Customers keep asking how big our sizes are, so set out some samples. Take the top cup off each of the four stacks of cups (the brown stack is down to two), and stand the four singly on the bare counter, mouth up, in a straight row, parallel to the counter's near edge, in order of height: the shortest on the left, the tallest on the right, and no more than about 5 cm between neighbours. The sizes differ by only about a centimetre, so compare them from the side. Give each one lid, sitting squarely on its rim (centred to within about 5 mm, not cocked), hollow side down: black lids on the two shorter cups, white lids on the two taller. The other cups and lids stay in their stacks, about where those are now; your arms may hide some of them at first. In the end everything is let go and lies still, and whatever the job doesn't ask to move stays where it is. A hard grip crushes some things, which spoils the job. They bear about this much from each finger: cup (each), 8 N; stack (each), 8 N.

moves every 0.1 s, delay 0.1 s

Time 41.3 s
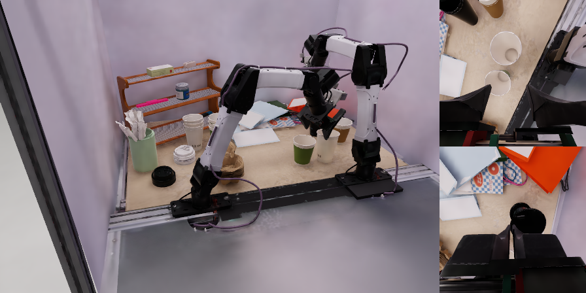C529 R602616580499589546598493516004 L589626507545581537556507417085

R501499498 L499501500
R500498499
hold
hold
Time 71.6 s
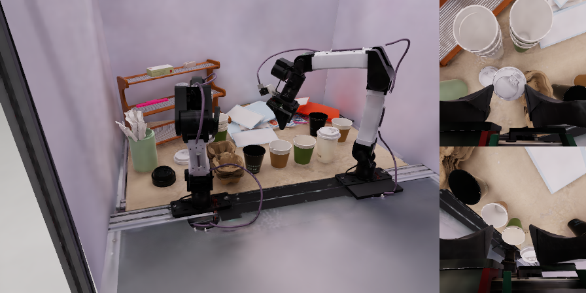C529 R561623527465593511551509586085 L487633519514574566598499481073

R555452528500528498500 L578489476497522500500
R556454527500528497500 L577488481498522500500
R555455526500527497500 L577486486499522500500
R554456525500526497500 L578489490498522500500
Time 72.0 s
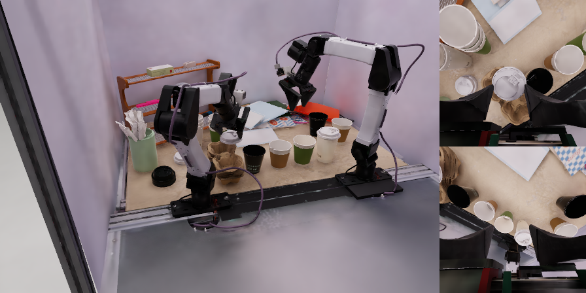C529 R577610539469593522574509567085 L515628513533574558587499452073

R551460523499524497500 L578491493498521501500
R548466522498522497500 L579490495499521501500
R542474518496518496500 L580488497500520500500
R537478514496514496500 L581488498500520500500
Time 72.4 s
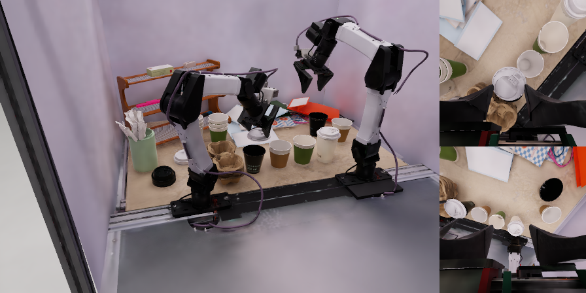C529 R592598549475592531588508547085 L541625510546576546572499430073

R528482508496510497500 L573488499501517499500
R521486503497506497500 L566490499501515500500
R513492498497503497500 L548494497500511500500
R507495496498501497500 L535495497500509501500
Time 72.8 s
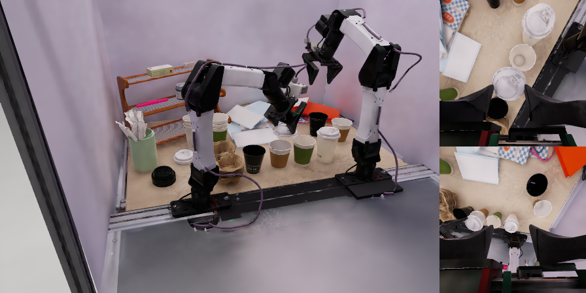C529 R598593552479593531592508538085 L564622511553575539561499420073

R505497496 L517498496499506501500
R504497498 L506500495499504501500
R503497499 L500502494499504501500
R503496500 L499502494499503501500
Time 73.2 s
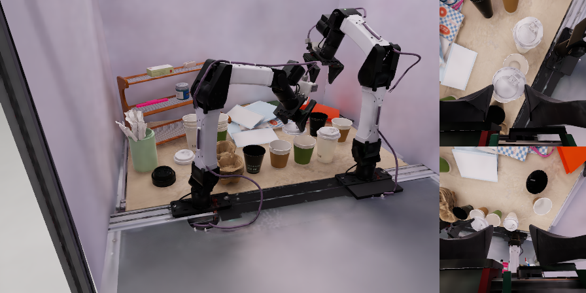C529 R599593551479593529592509538085 L569621512554575538559499419073

R502497500 L500502494499503501500
R502498500 L500502494499503501500
L500502495499503501500
L500501496
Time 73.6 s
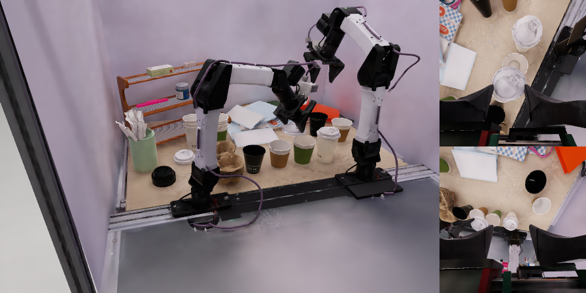C529 R600592551480593530592507538085 L569621511554576536557499418073

L500501497
hold
hold
hold
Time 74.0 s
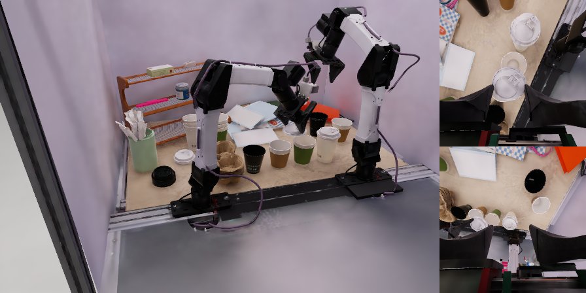C529 R600592551481594530592507538085 L569622510555576535556498417073

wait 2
L504502502
L510504504
L520509508
L530514513
L534516515
L533515517502498498500
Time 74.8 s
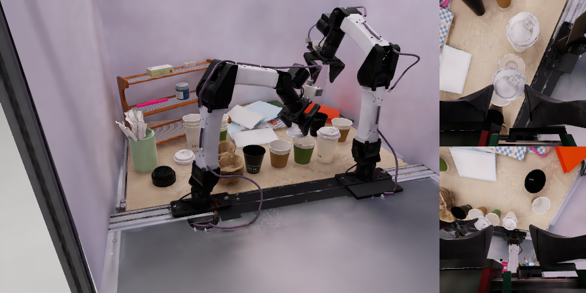C529 R600592551481594530592507538085 L575627511553578532554498416073

L525511514503497497500
L518507513503497496500
L512503511503496495500
L509502510503496496500
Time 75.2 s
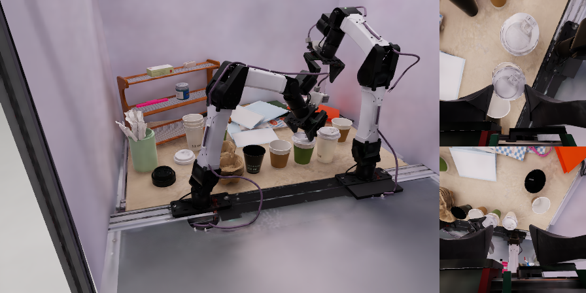C529 R600592551481594530592507538085 L579631512554578532553498415073

L506505509502496497500
L503509507502496498500
L502510506501496499500
L501510505501496499500
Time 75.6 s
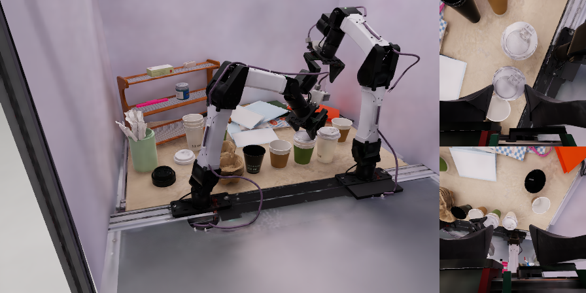C529 R600592551481594530592507538085 L581631513555576533553498415073

L501506505501496499500
L501506505501496499500
L501506505500496500500
L501506505500496500500
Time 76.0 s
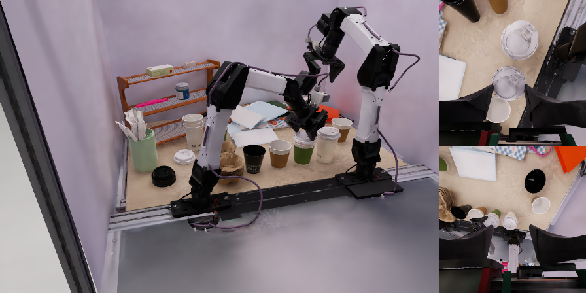C529 R600592551481594530592507538085 L581631513555576534553499415073

L501506504500497500500
L501505503
L500503502
hold
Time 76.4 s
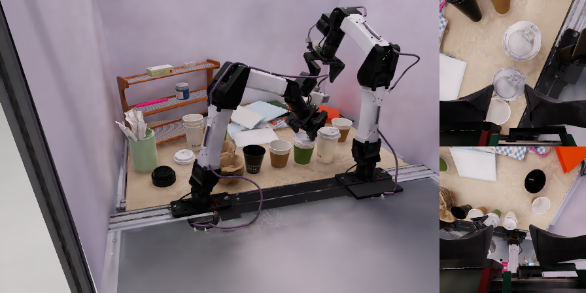C529 R600592551481594530592507538085 L581632514555576535555499417073

hold
hold
hold
L499501500500500500514
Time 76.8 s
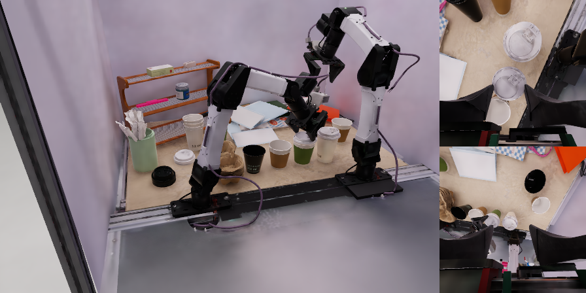C529 R600592551481594530592507538085 L581632514555576535556499417073

L499501500500500500513
L499501500500500500510
hold
hold
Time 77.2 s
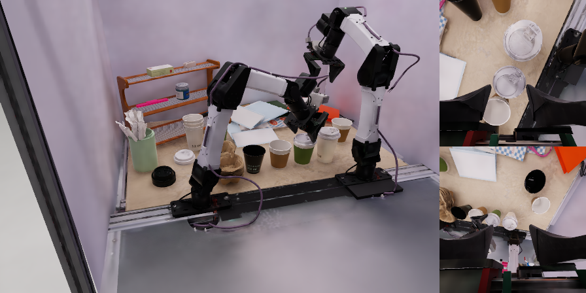C529 R600592551481594530592507538085 L581633514554576535556499417085

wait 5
L500496500
L500494500
L500486499
L500479500
L492468498500498500500
L486459497500497499500
L460464489500493500500
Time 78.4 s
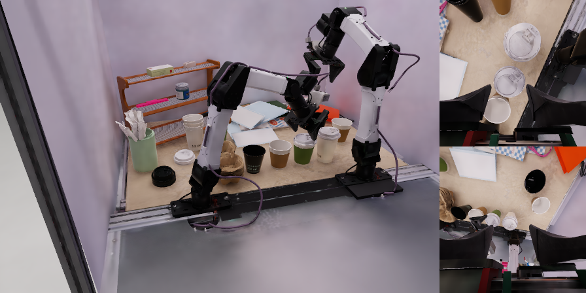C529 R600592551481594530592507538085 L581630514554577535556499417085

L436466482501489499500
L416474477501485498500
L408485477501482499500
L410498478501481499500
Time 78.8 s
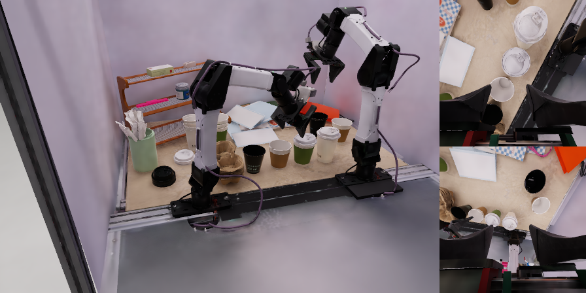C529 R600592551481594530592507538085 L560624508551576541565498424085

L412508478500480500500
L412512478500479501500
L413510479500478500500
L413510478501478500500
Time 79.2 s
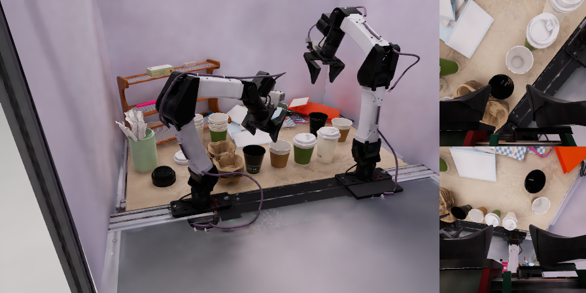C529 R600592551481594530592507538085 L533627502542575551579498438085

L412513476500478501500
L411516473499478502500
L411518471497479503500
L413521468496481503500
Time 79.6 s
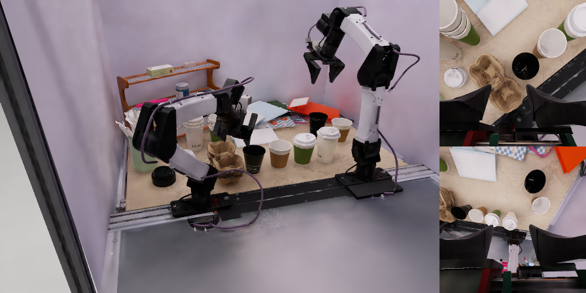C529 R600592551481594530592507538085 L505629497528571565593498463085

L417523464495485503500
L422525461494489502500
L430525460494495501500
L440524462495502499500
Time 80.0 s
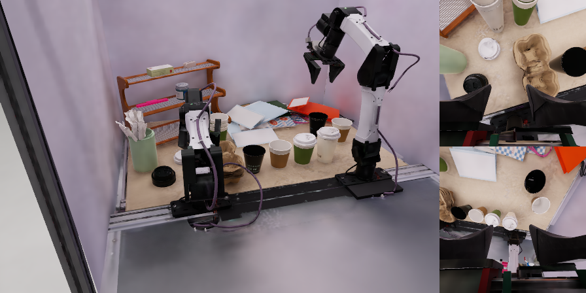C529 R600592551481594530592507538085 L470634488497572569600501503085

L450521469499510497500
L457516479503514496500
L454510485508512499500
L462499495510512504500
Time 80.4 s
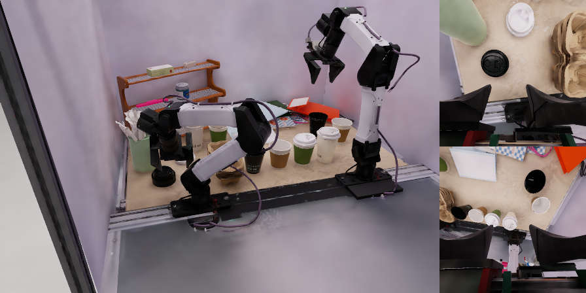C529 R600592551481594530592507538085 L451645476499579561599491513085

L470490502511512508500
L482485508510511509500
L491485509508508506500
L498487509507506503500
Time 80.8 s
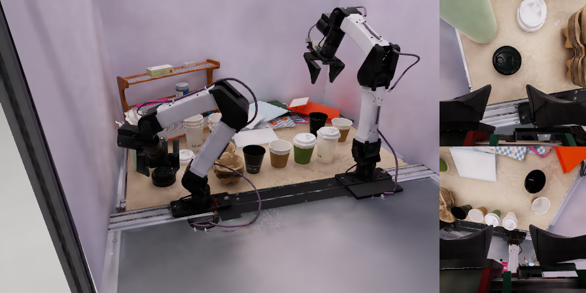C529 R600592551481594530592507538085 L444646475500576565600496505085

L501487509506504502500
L501487508506503501500
L501488508506503500500
L502489507505502500500
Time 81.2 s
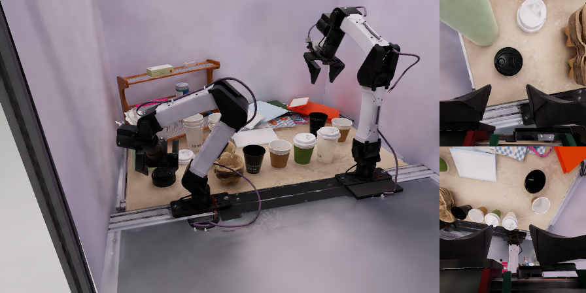C529 R600592551481594530592507538085 L443644476500575566600498502085

L505493505504502498500
L506498502502501497500
L505500500
L503501499
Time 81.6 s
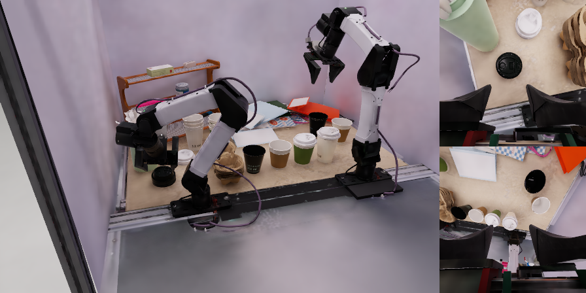C529 R600592551481594530592507538085 L443642477501572569600498500085

hold
hold
hold
hold
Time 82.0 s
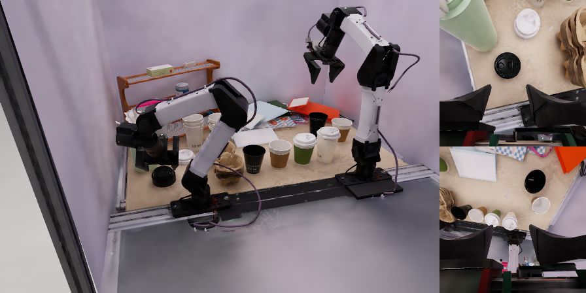C529 R600592551481594530592507538085 L444642477502572569600497500085

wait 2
L498502505
L498505511
L496510522
L494515530
L493521530499496500500
L491524527498494500500
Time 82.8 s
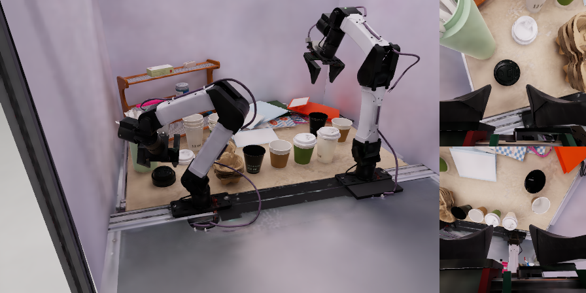C529 R600592551481594530592507538085 L445644485506571570600497495085

L489523517498493501500
L489521510498493501500
L490519503498494502500
L493518501498495502500
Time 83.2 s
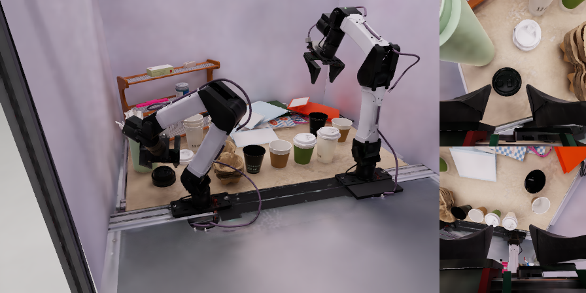C529 R600592551481594530592507538085 L443649490504572570600495499085

L495517500498497502500
L496517499498497502500
L497514499498498502500
L498511498498498502500
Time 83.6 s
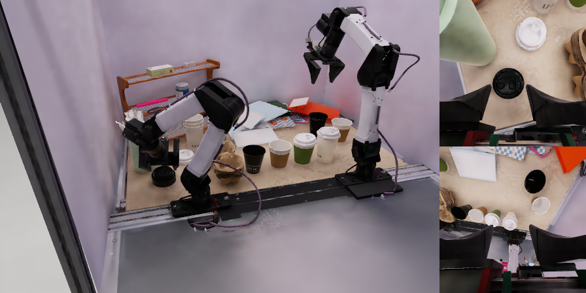C529 R600592551481594530592507538085 L442652490503571570600496500085

L498508498498498502500
L499508498498498501500
L500509498497498501500
L500509498497498501500
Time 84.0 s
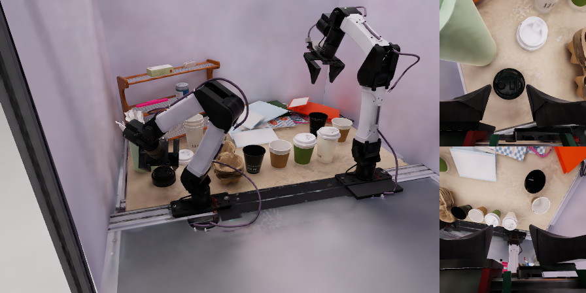C529 R600592551481594530592507538085 L442652490502571570600497500085

L500507498
L498504499
L498501499
hold
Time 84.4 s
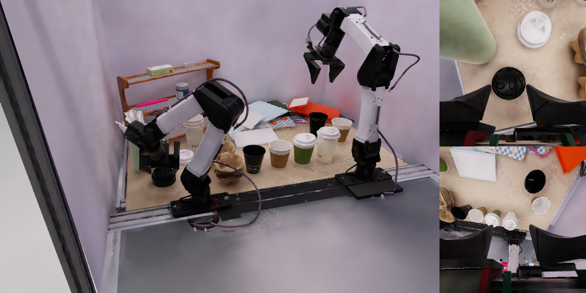C529 R600592551481594530592507538085 L442654490501573568600497502085

hold
hold
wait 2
L501499500501500500495
L501499500501500500495
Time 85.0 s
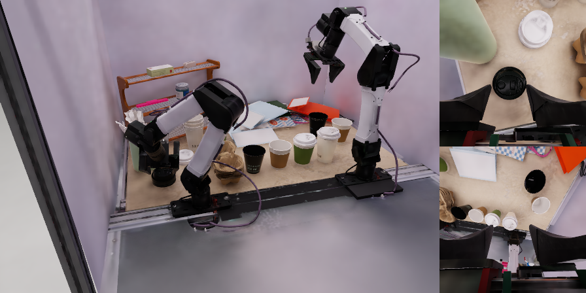C529 R600592551481594530592507538085 L442654490501573568600497502084

L501499500501501500495
L500498501501501500495
L500498501501500500495
L500498501501500500495
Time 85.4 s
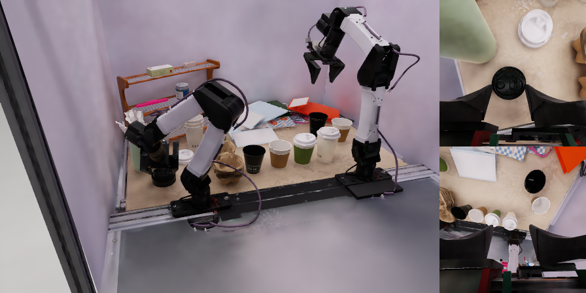C529 R600592551481594530592507538085 L442655489501573568600497502077

L500498501501500500495
L500498501501501500495
L500499501500501500495
L500499501500501500495
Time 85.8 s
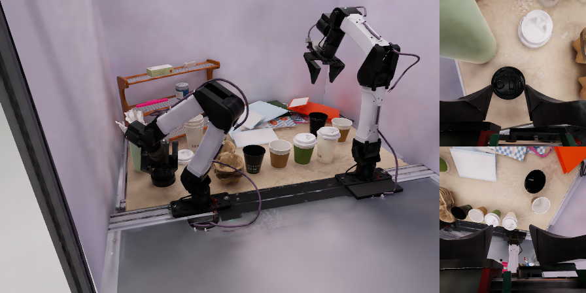C529 R600592551481594530592507538085 L442654489501573568600497502074

L501499501500501500495
L500497501500500500508
L500495501
L500490501
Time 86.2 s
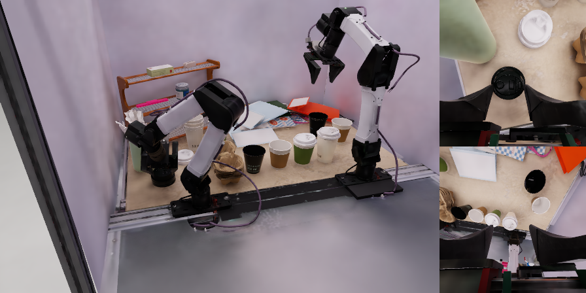C529 R600592551481594530592507538085 L442654489501573568600497502074

L499484501
L498475501
L498469502
L504463500501503500500
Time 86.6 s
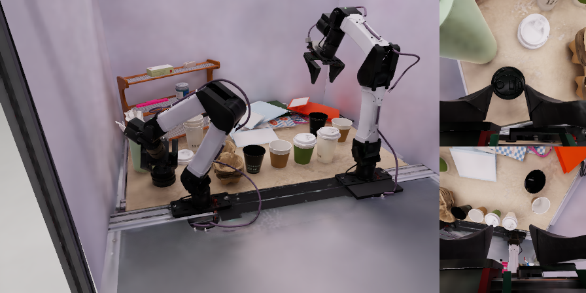C529 R600592551481594530592507538085 L442649490500573568600498502074

L512459499502505499500
L535460496503509498500
L556462495505513497500
L576471494505518497500
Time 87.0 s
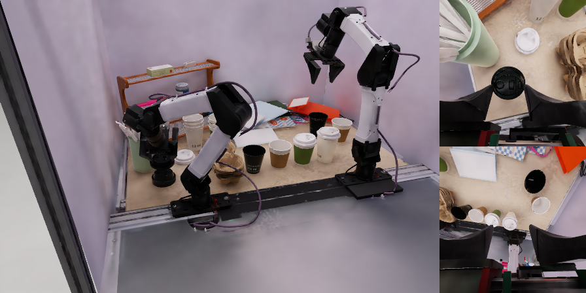C529 R600592551481594530592507538085 L447637489502570571600500496074

L587478496504522495500
L590484499502524494500
L590489500499523493500
L586492502495521493500
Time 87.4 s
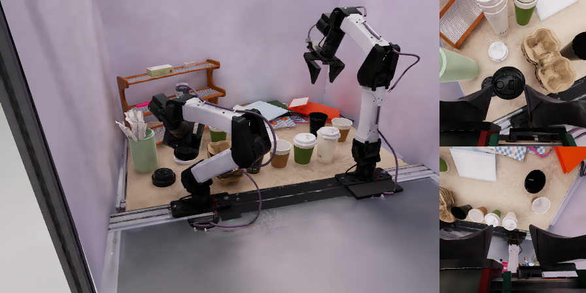C529 R600592551481594530592507538085 L475628490525564573593505464074

L576495503491515495500
L563494512489508499500
L555489524492501503500
L546484533496495504500
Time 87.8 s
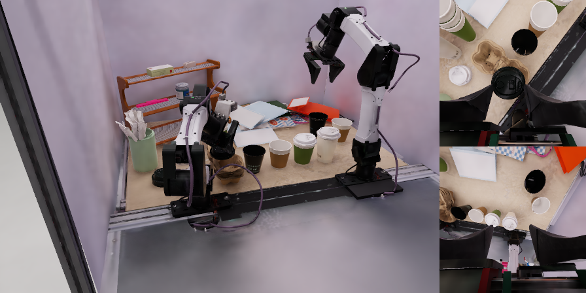C529 R600592551481594530592507538085 L504628485550572548572495431074

L542479539502493503500
L531478537506491501500
L524478531508492499500
L514480525509492498500
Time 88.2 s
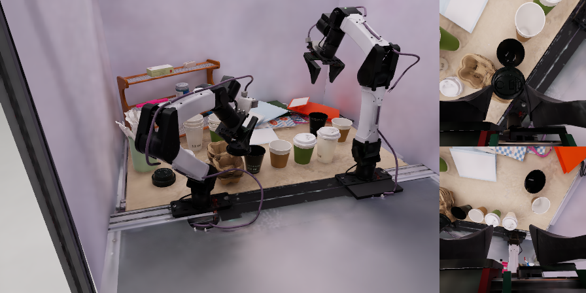C529 R600592551481593530592507538085 L516627490547577542571495430074

L507484521508492498500
L503487518507493499500
L502488517507494499500
L502488516507495499500
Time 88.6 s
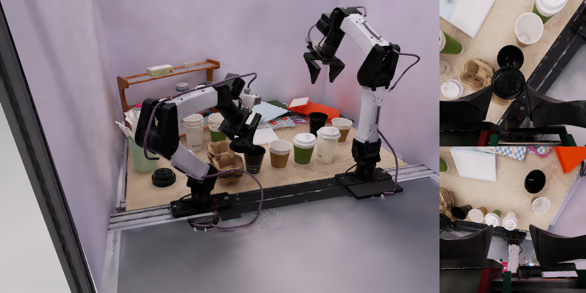C529 R600592551481593530592507538085 L517626492547577544572495431074

L502488516507495499500
L502490514506496499500
L502493510504497499500
L501497505
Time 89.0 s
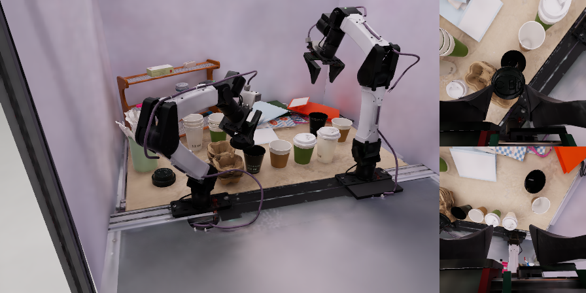C529 R600592551481593530592507538085 L518623495546574550575498434074

hold
hold
hold
hold
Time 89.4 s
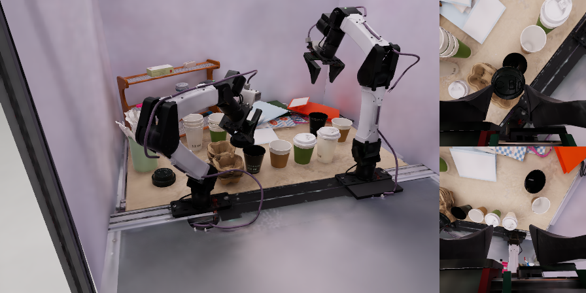C529 R600592551481593530592507538085 L518623496545573551575499434074

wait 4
L505503502
L510506505
L519511511
L526515517
L528519519
L526521520502498499500
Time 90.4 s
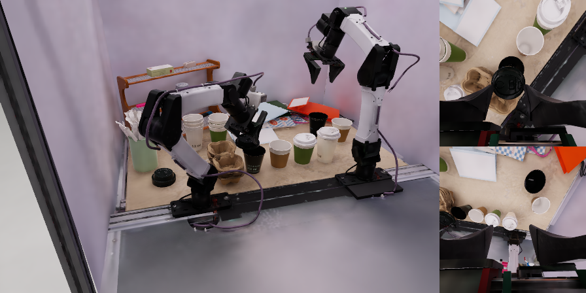C529 R600592551481593530592507538085 L525627499546575548574498432074

L517521515502497499500
L508523510501497499500
L501521504
L498518501
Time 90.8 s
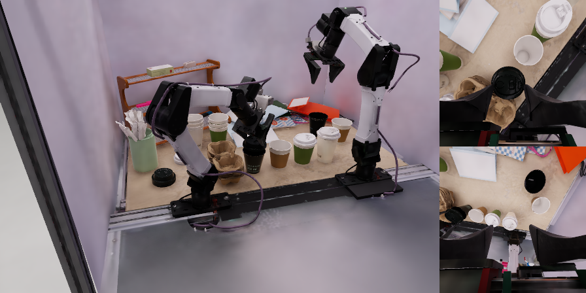C529 R600592551481593530592507538085 L530631502547573550574498433074

L497516500
L496516500
L496515499
L495514499
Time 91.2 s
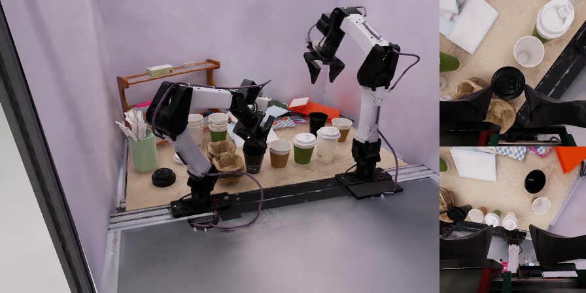C529 R600592551481593530592507538085 L531632503547572551575498433074

L495513498
L495513498499499502500
L494513497498499503500
L494513497498499503500
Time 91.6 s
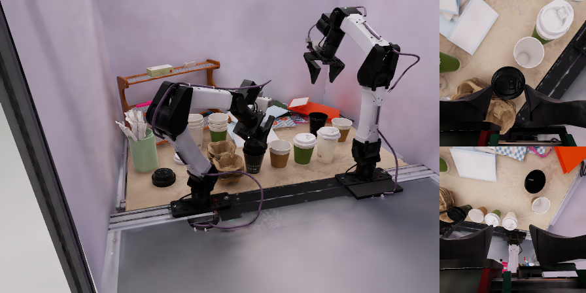C529 R600592551481593530592507538085 L531633503548572551575498433074

L495511497498499502500
L496507498
L498503500
hold
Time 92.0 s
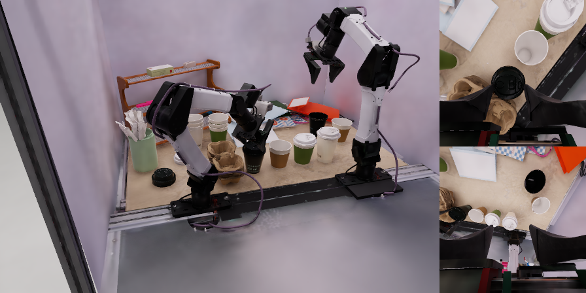C529 R600592551481593530592507538085 L529636502546574550575498434074

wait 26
L501499501
L501499501
L502499501
L502498501
L502498501
L502498501
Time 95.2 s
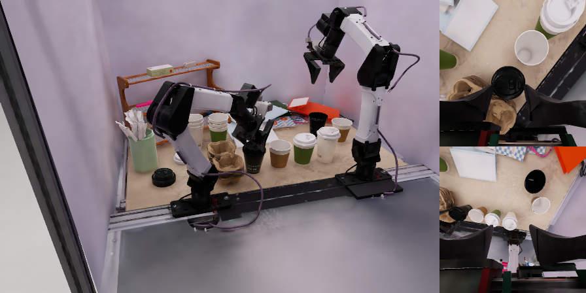C529 R600592551481593530592507538085 L530636502546574550575498434074

L501499501
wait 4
L500500500500500500514
L500500500500500501512
L500500500500500501510
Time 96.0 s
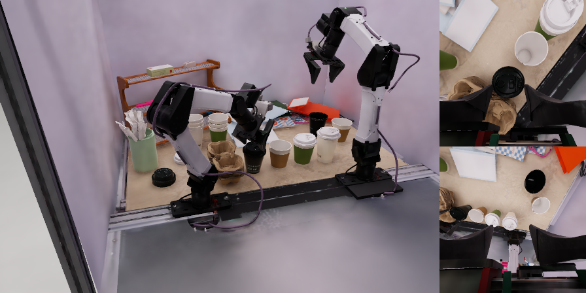C529 R600592552481593530592507538085 L530635502546573550575498434085

hold
hold
hold
hold
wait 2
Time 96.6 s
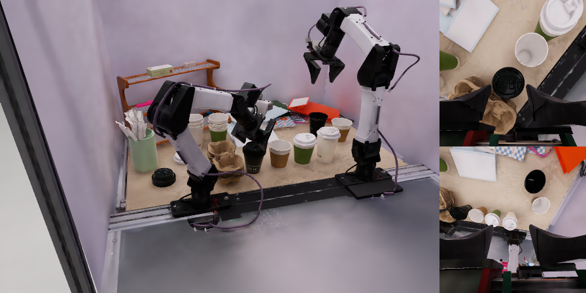C529 R600592552481593530592507538085 L530635503546573550575498434085

hold
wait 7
L500498499
L500495499
L500487500
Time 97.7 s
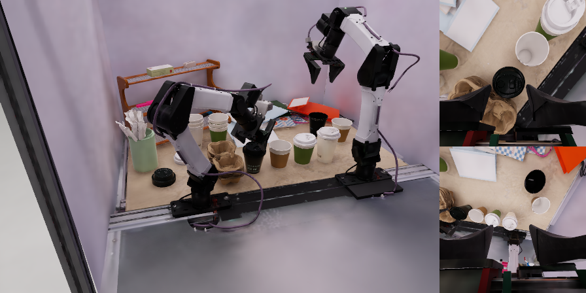C529 R600592552481593530592507538085 L530635503545574550575499434085

L501481500
L495473498501498499500
L489469495500496500500
L465478487500492500500
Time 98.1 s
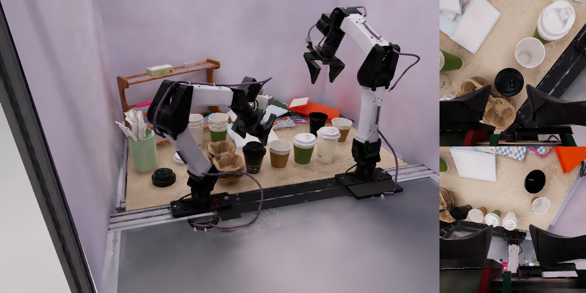C529 R600592552481593530592507538085 L530629503545573551576499435085

L444485481500488500500
L425501475499484500500
L417519469497483501500
L418535465494483503500
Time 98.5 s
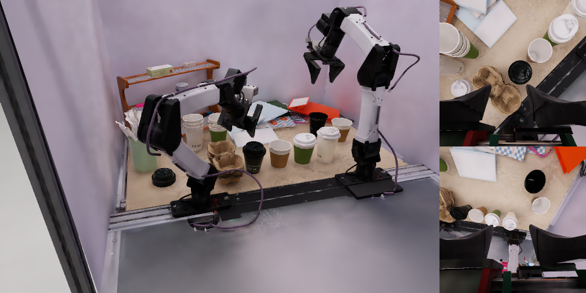C529 R600592552481593530592507538085 L510621500537569563587499451085

L423539463493485503500
L429537464494487502500
L433535465494489501500
L438535466495493499500
